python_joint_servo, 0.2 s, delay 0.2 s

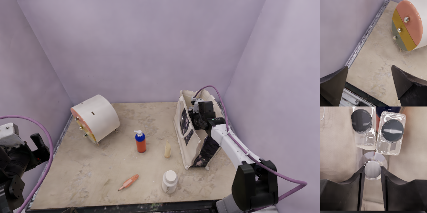R joints 6 88 71 -26 -2 1, 416 -251 174, 72 12 -69, 12 -99 -4, 30. L joints 30 42 71 -54 2 1, 190 409 329, 80 43 -43, 47 -88 0, 87. Camera -86 -33 839, 70 -5 -71, -5 -100 2
right.servo_j([0.108, 1.538, 1.247, -0.459, -0.039, 0.022])
right.gripper.move(0.030)
left.servo_j([0.525, 0.725, 1.236, -0.941, 0.033, 0.011])
left.gripper.move(0.087)

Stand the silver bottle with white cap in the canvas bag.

right.servo_j([0.116, 1.530, 1.227, -0.474, -0.022, 0.029])
right.gripper.move(0.000)
